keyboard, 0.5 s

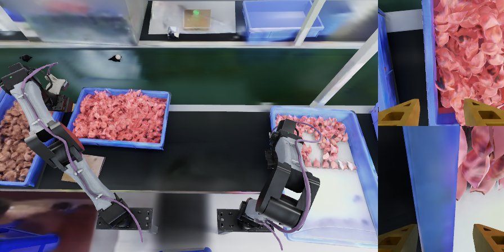R 362 844 284, 35 94 -4, 93 -35 -8, 45. L -517 728 491, 5 96 29, 99 -2 -10, 35. Camera 894, -1 88 48, 100 1 0

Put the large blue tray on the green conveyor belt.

R> f1
